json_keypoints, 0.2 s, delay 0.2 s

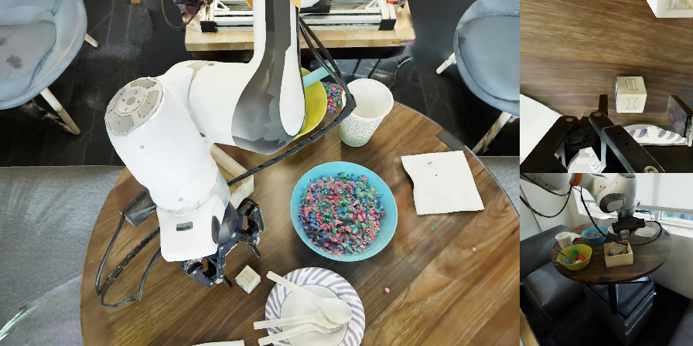R 760 -129 50, 25 28 -93, -73 68 1, 60. Camera 938 -98 728, -45 0 -89, 0 100 0
{"arm": {"points": [730.4, -162.8, 161.7, 789.8, -156.3, 50.2, 731.1, -102.0, 50.8]}}

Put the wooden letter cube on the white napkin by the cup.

{"arm": {"points": [741.7, -153.4, 127.2, 801.3, -146.9, 15.8, 741.8, -92.9, 16.1]}}
